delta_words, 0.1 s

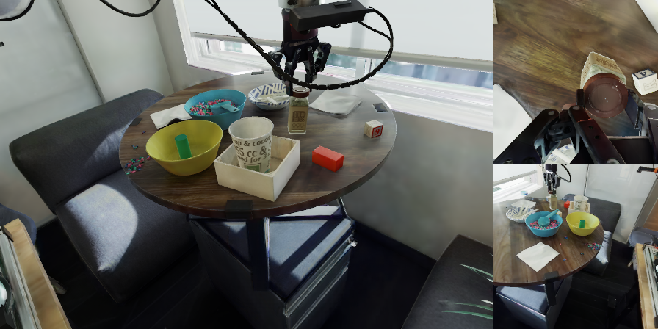R 93 257 623, -2 100 0, -95 -2 -33, 45. Camera 383, -7 59 80, 99 11 0

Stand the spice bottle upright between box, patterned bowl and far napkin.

R right 10 up 9 away 9 tipaway 1 ccw 1 tipright 2 close 40
